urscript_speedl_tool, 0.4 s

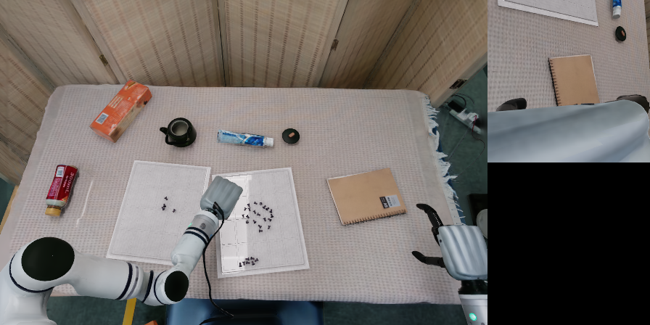R 402 679 132, -43 77 48, 3 -52 86, 103, tips -18 69 145, -20 159 147, -29 79 93, -42 84 75, -56 85 63. L -47 776 223, 27 96 -5, 41 -7 91, 5, tips 4 100 109, 25 111 140, 24 81 82, 39 86 72, 57 83 68. Camera 875, -2 91 42, 100 2 0

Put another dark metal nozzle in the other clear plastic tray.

speedl(in_tool([0.000, 0.000, 0.000, 0.00, 0.00, 0.00]), a=5) # right
rq_move(0) # right
set_thumb([0.000, 0.000, 0.000]) # right
set_index([0.000, 0.000, 0.000]) # right
set_middle([0.000, 0.000, 0.000]) # right
set_ring([0.000, 0.000, 0.000]) # right
set_little([0.000, 0.000, 0.000]) # right
speedl(in_tool([-0.093, 0.029, 0.102, 0.10, 0.09, 0.29]), a=5) # left
rq_move(255) # left
set_thumb([0.000, 0.000, 0.000]) # left
set_index([0.000, 0.000, 0.000]) # left
set_middle([0.000, 0.000, 0.000]) # left
set_ring([0.000, 0.000, 0.000]) # left
set_little([0.000, 0.000, 0.000]) # left
